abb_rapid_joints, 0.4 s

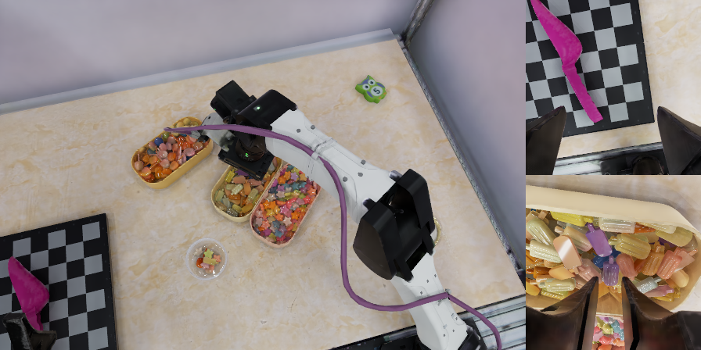R joints 29 139 128 -66 -4 -22, 433 -65 47, 14 17 -98, 78 -63 0, 21. L joints 25 51 59 -64 21 27, 200 349 197, 62 -11 -78, -16 -99 1, 85. Camera 152 0 740, 36 -10 -93, -24 -97 1
T_ROB_R: MoveAbsJ [29.1,139.2,128.1,-66.2,-3.6,-21.8], vmax, fine, tool0;
T_ROB_R: g_MoveTo 21.1;
T_ROB_L: MoveAbsJ [24.9,51.2,58.8,-63.5,20.9,27.3], vmax, fine, tool0;
T_ROB_L: g_MoveTo 85.1;

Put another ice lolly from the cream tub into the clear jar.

T_ROB_R: MoveAbsJ [29.1,139.0,126.6,-64.4,-3.5,-21.5], vmax, fine, tool0;
T_ROB_R: g_MoveTo 20.6;
T_ROB_L: g_MoveTo 85.7;
